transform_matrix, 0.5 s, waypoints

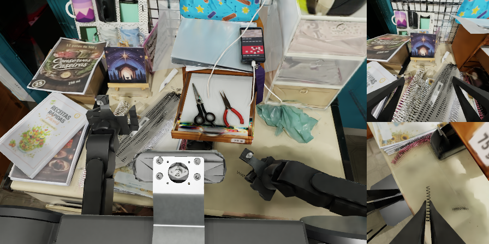R 249 -173 111, 29 42 -86, 83 -56 0, 6. L 446 230 185, 93 0 -36, 1 -100 3, 99. Camera -4 -17 841, 52 5 -85, 3 -100 -4
right matrix: 0.486 0.826 0.288 0.249 0.712 -0.564 0.417 -0.173 0.507 0.002 -0.862 0.111; gripper: 0.006
left matrix: 0.364 0.007 0.931 0.446 0.026 -1.000 -0.003 0.230 0.931 0.026 -0.364 0.185; gripper: 0.099

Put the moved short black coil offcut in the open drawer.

right matrix: 0.575 0.499 0.649 0.333 0.331 -0.867 0.372 -0.176 0.748 0.001 -0.664 0.209; gripper: 0.002
